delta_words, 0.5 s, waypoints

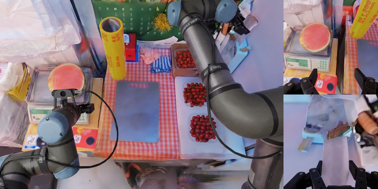R 483 666 662, 82 57 1, -2 0 100, 65. L -247 785 319, -5 82 57, 100 0 10, 84. Camera 1147, 2 90 43, 100 -3 0

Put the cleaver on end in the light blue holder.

R right 1 down 40 near 1 tipaway 0 close 40 L right 0 open 1
